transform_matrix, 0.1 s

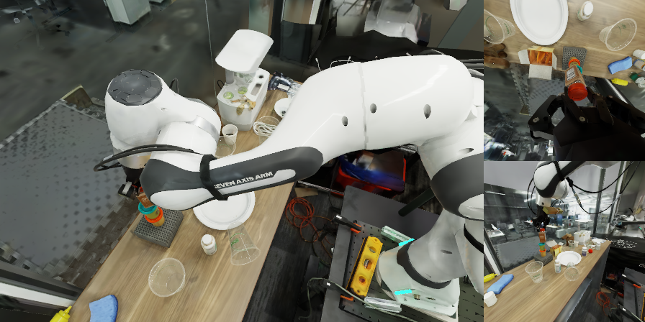R 746 175 280, 32 4 -95, -17 98 -2, 44. Camera 387 364 835, 23 -52 -82, -91 -41 0
matrix: -0.932 -0.173 0.318 0.746 -0.171 0.985 0.035 0.175 -0.319 -0.021 -0.948 0.280; gripper: 0.044

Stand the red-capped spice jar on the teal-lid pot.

matrix: -0.933 -0.217 0.285 0.751 -0.207 0.976 0.066 0.187 -0.293 0.003 -0.956 0.286; gripper: 0.005
